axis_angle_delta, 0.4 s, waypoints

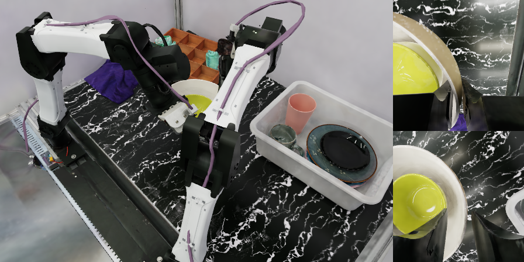R 366 -82 258, 12 62 -77, 84 -48 -25, 33. L 210 -35 229, 16 -36 -92, -98 8 -20, 9. Camera -109 -472 823, 45 48 -76, 73 -68 0

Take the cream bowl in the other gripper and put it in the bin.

right position: 0.2 0.3 -1.7; rotation: -0.26 -0.95 -0.19 1.9; gripper: 3.3
left position: 0.0 0.0 0.0; rotation: -0.37 -0.59 0.72 0.1; gripper: 0.0
